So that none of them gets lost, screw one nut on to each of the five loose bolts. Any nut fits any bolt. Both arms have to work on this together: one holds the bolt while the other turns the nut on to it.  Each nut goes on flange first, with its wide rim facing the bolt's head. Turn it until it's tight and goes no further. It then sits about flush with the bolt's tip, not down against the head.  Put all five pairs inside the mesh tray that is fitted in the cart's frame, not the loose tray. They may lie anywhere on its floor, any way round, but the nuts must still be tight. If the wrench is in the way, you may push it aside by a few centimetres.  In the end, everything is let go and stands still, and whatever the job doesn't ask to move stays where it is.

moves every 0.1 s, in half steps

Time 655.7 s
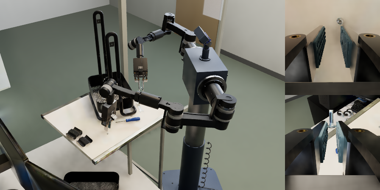C534 R497764649504558418400500495011 L445807604486599510450501414020

L493524479493488499500
L499508492
L500502500
hold
hold
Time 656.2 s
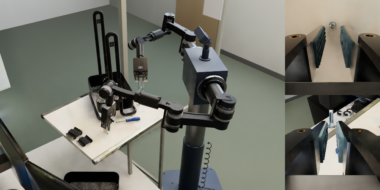C534 R497764649504558418400500495011 L444809602486599507453500412020

hold
L500504500
L499504498
L499504498
L500504500
L500506500
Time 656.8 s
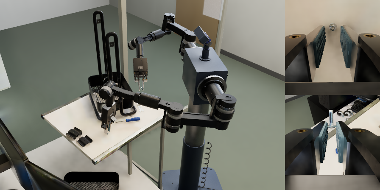C534 R497764649504558418400500495011 L444810602486599507453500412020

L500506500
L500504500
L500504500
L500506500
L500506500
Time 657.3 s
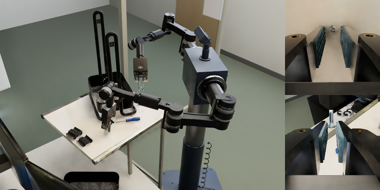C534 R497764649504558418400500495011 L444811602487599507453500412020

L499506498
L499504498
L500504500
L500504500
L500504500
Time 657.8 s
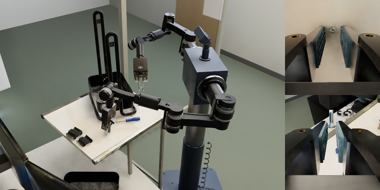C534 R497764649504558418400500495011 L444812602487599507453500412020

hold
L498504501
L500504500
L500500500
L500500500
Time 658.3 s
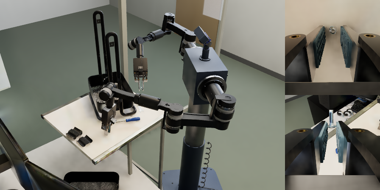C534 R497764649504558418400500495011 L444812602487599507453500412020

L503500501
L501498497
L499496498
hold
hold
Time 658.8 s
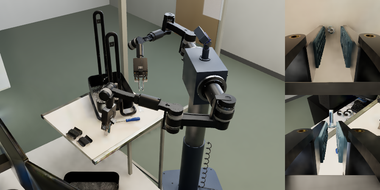C534 R497764649504558418400500495011 L444812601486599507453500412020

L500500500500500500479
L500500500500500500479
L500500500500500500489
L500500500500500500492
L500500500500500500492
L500500500500500500492
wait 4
L500466500
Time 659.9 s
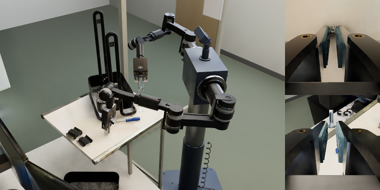C534 R497764649504558418400500495011 L444811601486599507453500412008

L500432500
L498452501507452497492
L501488502513406494492
L503500501515398494492
L501502502515398494492
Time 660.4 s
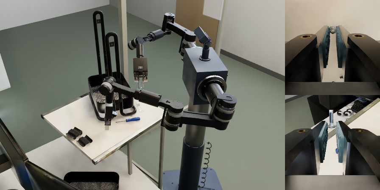C534 R497764649504558418400500495011 L445803602486599507519510402008

L499502498514398492492
L500500500514398492492
L500500500515396494492
L500500500515398494492
L500500500515398494492
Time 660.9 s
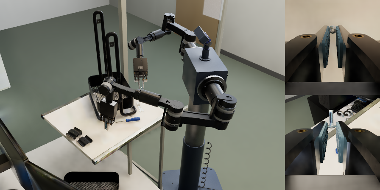C534 R497764649504558418400500495011 L445803601487599507593515467008

L500500500515396494492
L500500500514398492492
L500500500514398492492
L501502502509444496492
L500500500502492499492
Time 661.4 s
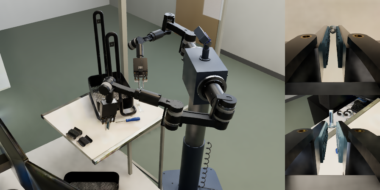C534 R497764649504558418400500495011 L445803601487599507590509542008

hold
hold
L502498504
L504486514503502503492
L509470526506504504492
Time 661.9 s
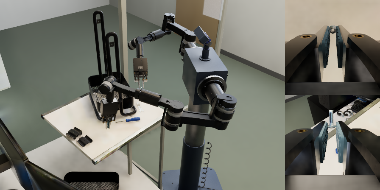C534 R497764649504558418400500495011 L446802604486599509591509541008

L514456533508506503492
L526446543512508503492
L537440549513510505492
L550436550512510503492
L564434551513510501492
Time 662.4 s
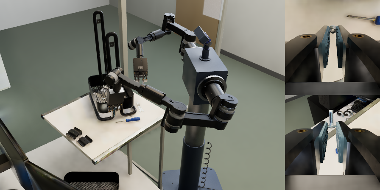C534 R497764649504558418400500495011 L454788615484597519593508535008

L578436549513512501492
L592438545513514501492
L599446537511514500492
L605456530507512497492
L607464525507510497492
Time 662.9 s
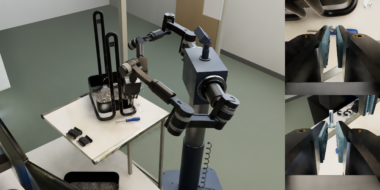C534 R497764649504558418400500495011 L479773627489594531597504524008

L604472518505510498492
L594480511505510496492
L579486507503508497492
L556492504501504497492
L534496503
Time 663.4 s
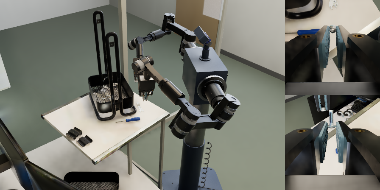C534 R497764649504558418400500495011 L503769630494593535599500517008

L511498500
hold
hold
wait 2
R507514486497496499490
R521546454489486496490
